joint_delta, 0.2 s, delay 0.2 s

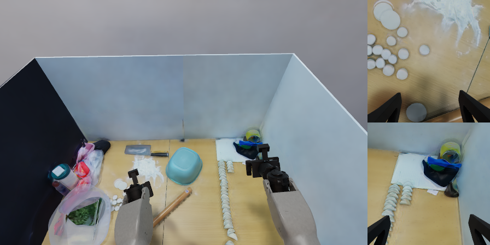R joints 6 -8 1 98 1 -41 0, 594 -276 288, 78 -7 -62, 3 -99 14, 89. L joints -6 -6 7 -90 19 54 -25, 506 269 159, 41 15 -90, 38 -92 2, 63. Torso joints -42. Base. Camera 157 61 1015, 68 0 -73, 0 -100 0

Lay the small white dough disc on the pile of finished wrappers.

L500501512534630503372501 B500500500
